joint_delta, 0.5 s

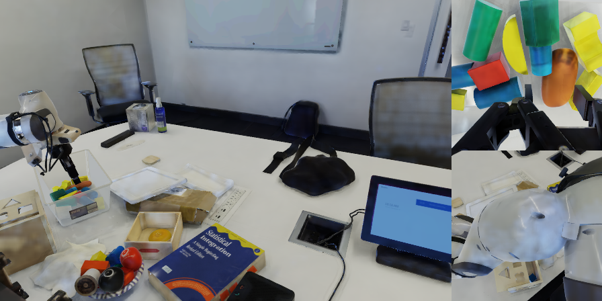R joints 46 71 -14 -71 12 147 57, 623 422 63, 16 -1 -99, 42 91 5, 50. Camera 38 -536 631, 79 43 -44, 46 -89 -3

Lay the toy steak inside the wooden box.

R505522490534497479520501
